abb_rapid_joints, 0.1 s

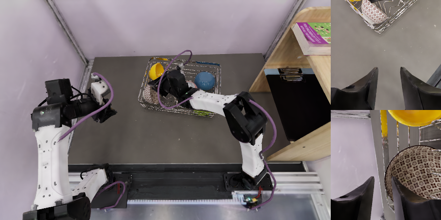R joints 41 118 80 16 2 75, 434 112 149, 71 59 -38, -12 -43 -89, 29. L joints 11 57 70 -65 45 48, 234 246 272, 56 -61 -56, -77 -63 -8, 35. Camera -110 20 854, 49 3 -87, 0 -100 -4
T_ROB_R: MoveAbsJ [41.1,118.4,80.4,16.1,2.0,74.6], vmax, fine, tool0;
T_ROB_R: g_MoveTo 29.2;
T_ROB_L: MoveAbsJ [10.9,56.9,69.8,-64.6,44.6,48.2], vmax, fine, tool0;
T_ROB_L: g_MoveTo 34.7;

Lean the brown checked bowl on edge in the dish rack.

T_ROB_R: MoveAbsJ [41.3,118.5,80.4,14.6,2.1,74.2], vmax, fine, tool0;
T_ROB_R: g_MoveTo 29.6;
T_ROB_L: g_MoveTo 34.6;
